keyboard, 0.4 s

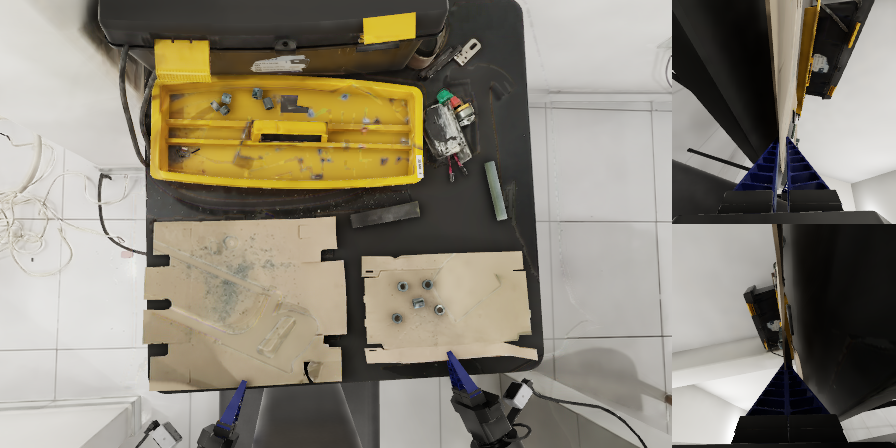R 289 797 -191, -36 7 93, -11 99 -12, 2. L -92 818 -240, 32 25 91, -1 -96 27, 12. Camera 851, 9 99 6, 100 -9 0

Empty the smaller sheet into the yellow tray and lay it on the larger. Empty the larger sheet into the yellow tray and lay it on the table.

R> a1 r23 w8 i2 x2 L> f8 k2
